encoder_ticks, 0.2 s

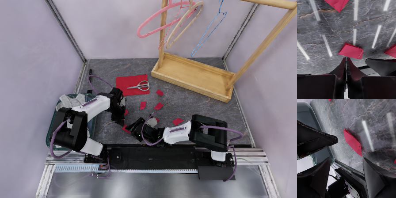R joints 75 113 51 22 21 102, 147 159 44, 52 62 -59, -34 -48 -81, 58. L joints -14 88 46 -47 11 -14, 190 212 39, -2 -20 -98, 0 -98 20, 0. Camera -99 27 857, 49 4 -87, 3 -100 -3
2898,3328,2631,2304,2287,3207,58,1885,3045,2575,1519,2178,1883,0

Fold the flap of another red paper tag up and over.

2903,3366,2633,2340,2288,3207,58,1885,3050,2567,1535,2177,1883,0
